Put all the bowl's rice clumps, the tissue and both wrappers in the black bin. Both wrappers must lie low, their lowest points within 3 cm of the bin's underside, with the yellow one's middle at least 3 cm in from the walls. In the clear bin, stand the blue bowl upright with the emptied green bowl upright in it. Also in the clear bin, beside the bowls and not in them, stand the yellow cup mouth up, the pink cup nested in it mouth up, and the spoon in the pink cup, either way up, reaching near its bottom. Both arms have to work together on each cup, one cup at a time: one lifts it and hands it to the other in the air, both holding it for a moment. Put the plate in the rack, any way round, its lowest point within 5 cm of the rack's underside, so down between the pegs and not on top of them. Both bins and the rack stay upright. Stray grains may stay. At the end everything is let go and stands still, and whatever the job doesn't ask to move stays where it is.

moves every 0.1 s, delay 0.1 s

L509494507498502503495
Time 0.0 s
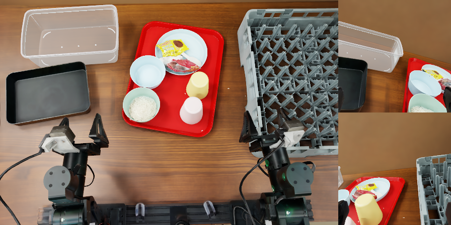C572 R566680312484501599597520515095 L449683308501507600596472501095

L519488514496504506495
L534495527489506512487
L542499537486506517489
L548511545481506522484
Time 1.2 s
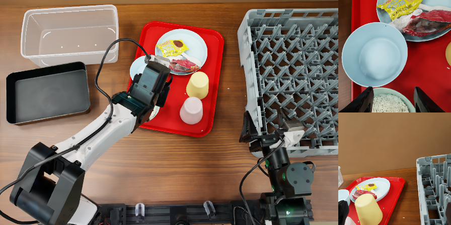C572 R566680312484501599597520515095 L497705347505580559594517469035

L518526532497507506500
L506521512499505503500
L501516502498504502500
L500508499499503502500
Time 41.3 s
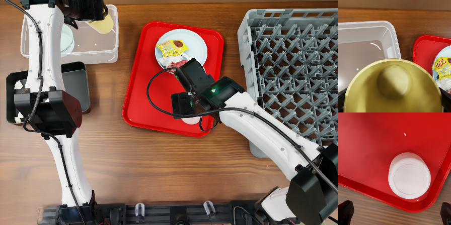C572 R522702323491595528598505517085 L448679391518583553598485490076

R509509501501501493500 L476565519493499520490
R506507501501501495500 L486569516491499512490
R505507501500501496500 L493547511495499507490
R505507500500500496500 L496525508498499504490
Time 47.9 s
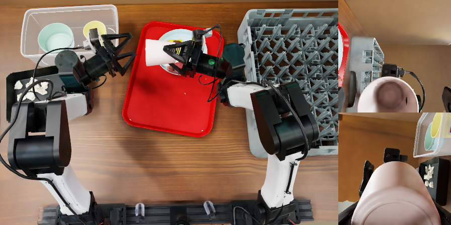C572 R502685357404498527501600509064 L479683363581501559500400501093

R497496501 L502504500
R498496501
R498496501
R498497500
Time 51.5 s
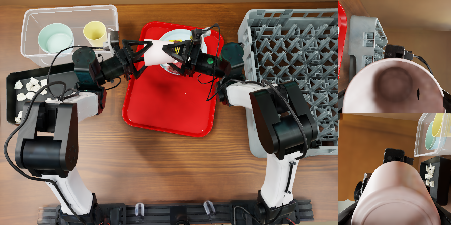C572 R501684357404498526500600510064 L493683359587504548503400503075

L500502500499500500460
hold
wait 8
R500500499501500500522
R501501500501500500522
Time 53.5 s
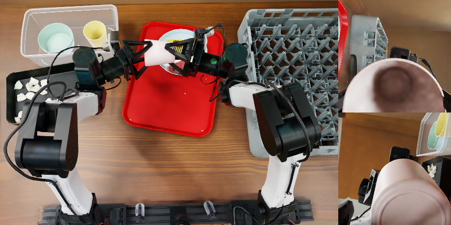C572 R506682356403499526502600509083 L493684359588506547503400506075

R544501519514502480490 L480468517511498517490
R536501523520500476493 L472467521516498523490
R532514527522498471487 L467480524516500530490
R534527533523497468490 L465495528514501534490
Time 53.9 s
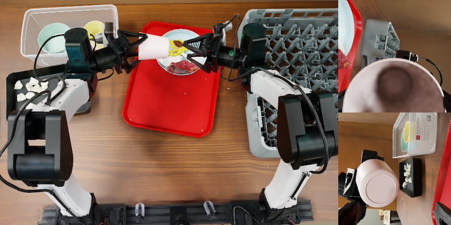C572 R519688362407525526526596502068 L486681364585526546521403515075

R542534544526498462483 L458496533516502541490
R549547551524499456487 L452498539517503546490
R553555553521500452482 L447503541515503550490
R554555554520500450487 L444505542514503553490
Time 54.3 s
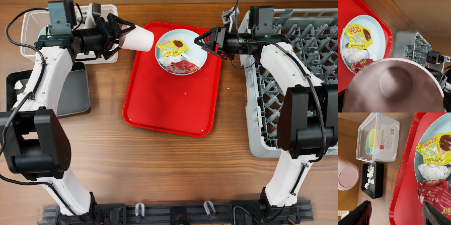C572 R531696374421554530560578518044 L474678372570556545558419511075

R542560548516501451483 L442507541511503554490
R529566542512503452489 L439508539507502554490
R515566531506503465495 L439510537506500553490
R500561522501502478500 L440511536505499552490
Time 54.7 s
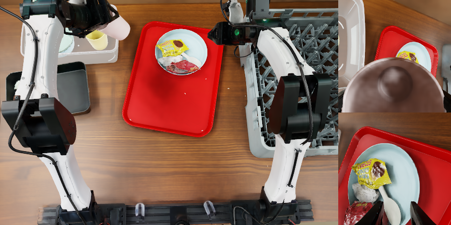C572 R539710387450576542587541528028 L457677383536579549590456505075

R502550509497502488500 L447521532504498545490
R507540498495503493500 L457530530503499539490
R508527496496502495500 L473532525502499527490
R506523495496502497500 L484528524502500517490
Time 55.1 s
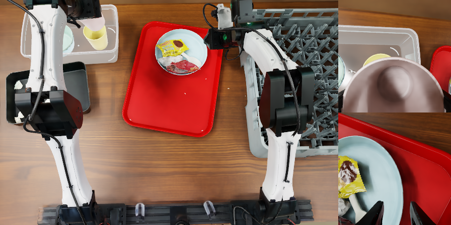C572 R538718390458580542590533528028 L444682393504584554600492505075

R505523494495501498500 L492525512498500509490
R504523494495501498500 L497527502494500506490
R504523494495501498500 L499520500495500504490
R504523494495501498500 L500513499497500503490
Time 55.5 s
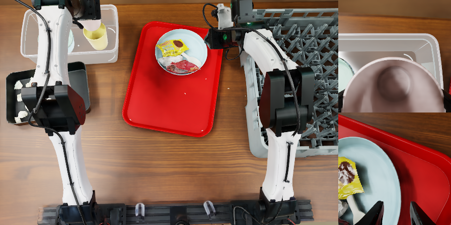C572 R539718390458581542590532528028 L442688396499585553600498505075

R503522494495501499500 L501510499497501503490
R502519494496501499500 L501510499497501503490
R502512496 L501510499497501503490
R501504499 L501510499497500503490
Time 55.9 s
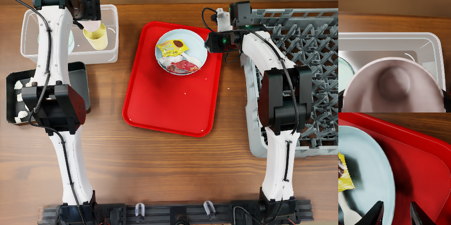C572 R539724388460583539591532527028 L442688396498585553600499505076

L501509499
L501505500
hold
hold
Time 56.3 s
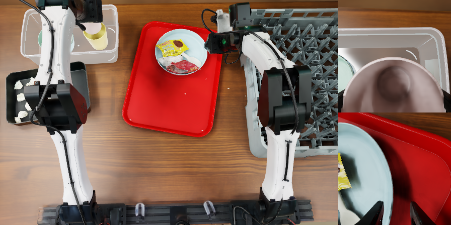C572 R540724388460583539591532526028 L442690396497586551600501505076

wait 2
R500498501
R500498501
R500498501
R500498501
R496497509502500501500 L501512500499500499490
R492496517504500501500 L501523500497500499490
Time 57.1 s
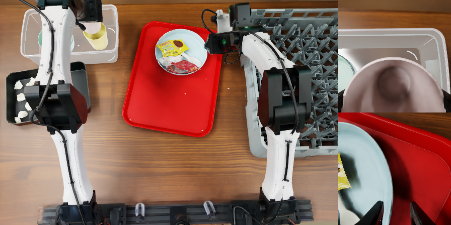C572 R540724388460583539591532526028 L442690396496586552600501505076

R490501519504500501500 L501539499494500499490
R487505518504500501500 L502546499493500499490
R490509507500500500500 L501535499496500499490
R493512499498500500500 L501520498499500499490
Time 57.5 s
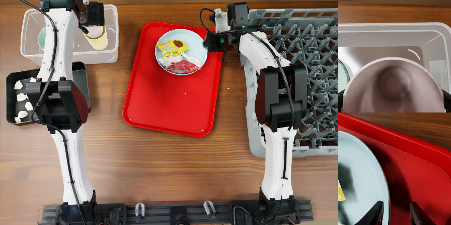C572 R538728391460582540591532526028 L442701397496588548600501505076

R496505499 L501518497498500499490
R497502500 L501520496497500499490
R497502500 L501514497
R497502500 L501513497
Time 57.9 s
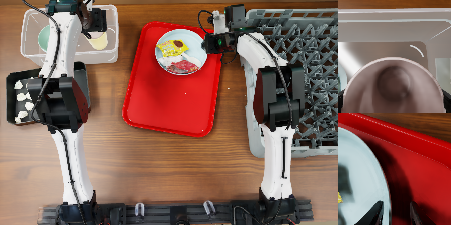C572 R537729391460582540591532526028 L442705396497588546600501505076

R498502500 L501509498
R498502500 L501509498
R497502500 L501509498
R497502500 L501509498
R498502500 L501507497
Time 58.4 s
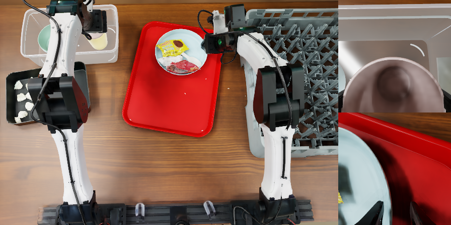C572 R537729391460583539591532526028 L442707396497589546600501505076

L501504499
hold
hold
hold
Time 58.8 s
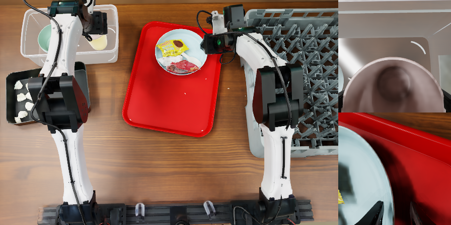C572 R536729391460583539591532526028 L442708396497589545600501505076

R501500501500500500480 L500500500500500500514
R501500501500500500480 L500500500500500500514
R500499501500500500485 L500500500500500500512
R501498501500500500495
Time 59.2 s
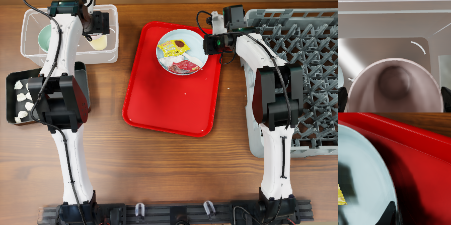C572 R536730390460583539591532526003 L442708396497589545600501505088

R501498501
R501498501
R501498501
R501498501
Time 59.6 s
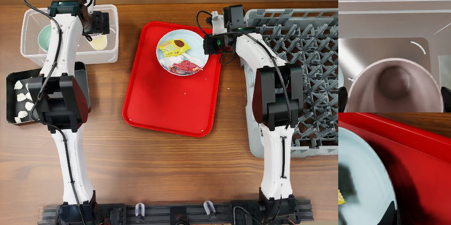C572 R536730391460583539591532526003 L442708396497589545600501505088

R500498501
R500498501
R500498501
hold
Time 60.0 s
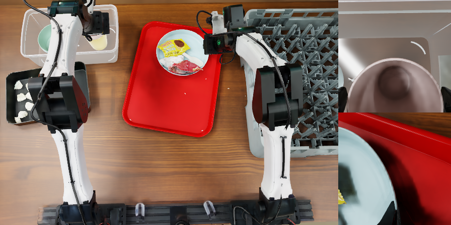C572 R537730391460583539591532526003 L442708396497589545600501505088

R500498501
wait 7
R496478495503501500498 L500480500502499500500
R493457490505502501498 L500461501503499500500
R488459473505507501498 L504437484502489497500
R481462460505512502498 L508420472502479495500
R477471451503516503498 L524445452494470494500
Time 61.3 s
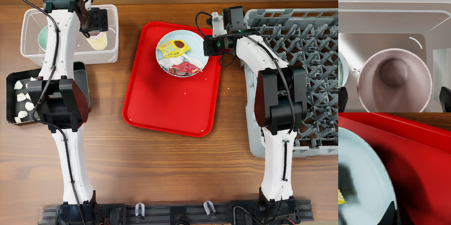C572 R535726386462582542592531524003 L443702391497592539600500509088

R479483446500518503498 L537459449494464494500
R484491446498521503498 L546474445492461494500
R487492447499522503498 L548489442490459493500
R488489449500523503498 L546495444490457494500
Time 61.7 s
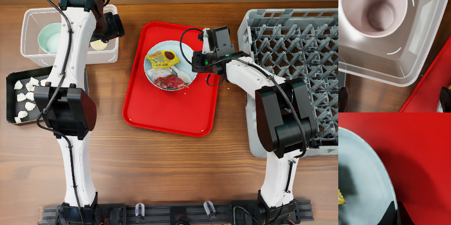C572 R526723367468582548594531510003 L460696371492598520590498543088

R488488449501523503498 L544494444490456494500
R490490453501523503498 L545490445491456494500
R492493455501523503498 L548489445491456493500
R499510466500519501498 L551490444490456492500
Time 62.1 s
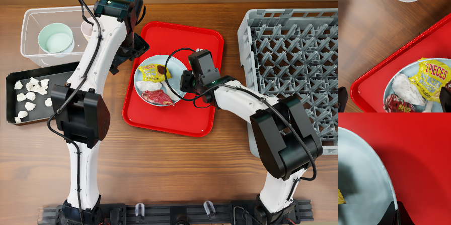C572 R519723350475583551595532494003 L476700353492600499568507573088

R505525475499514499498 L553492443489456491500
R510520486499510499498 L545504450488457491500
R511515490499508498498 L537514457488458491500
R509510491499505498498 L523519473493469493500
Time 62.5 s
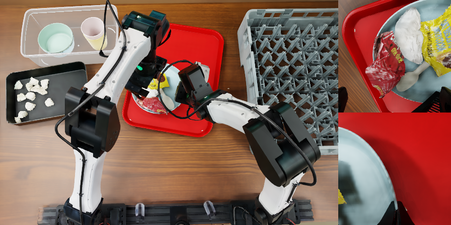C572 R519728346480583553594532486003 L491707336501598482535517592088

R507507492500504499498 L514518483497481495500
R506507492499503499498 L507510489498490497500
R506507492499503499498 L503504493497495499500
R505504494 L503496497499497499500
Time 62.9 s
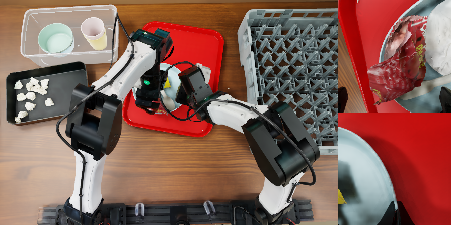C572 R519729345481583553593531484003 L494716331505597476521522595088

R503501496 L503495499
R501499499 L502495500
R501498499 L502496500
R501498499 L502496500
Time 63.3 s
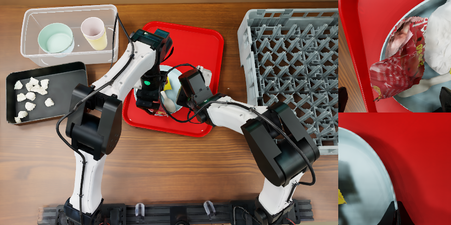C572 R520730344482583553593531482003 L494716331505597476520522595088

R501499499 L502496500
L501496501
L501496501
L501496501
